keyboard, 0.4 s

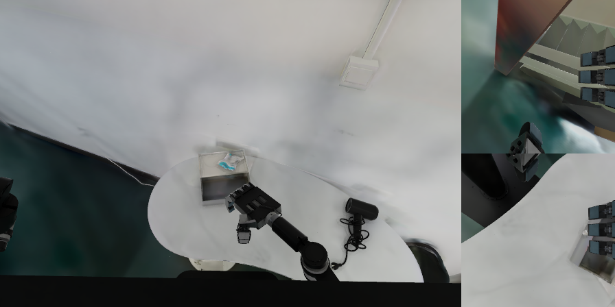R 59 787 306, 10 95 -30, -7 -30 -95, 114, tips -111 -40 144, -161 -173 131, -136 -196 130, -109 -214 123. L -957 792 162, -4 100 -6, -62 -7 -78, 97, tips -111 48 142, -147 159 135, -120 178 135, -95 197 127. Base. Camera 956, 1 77 64, 100 -2 0

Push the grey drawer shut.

L> d4 r9 w42 k8 e18 j2 x1
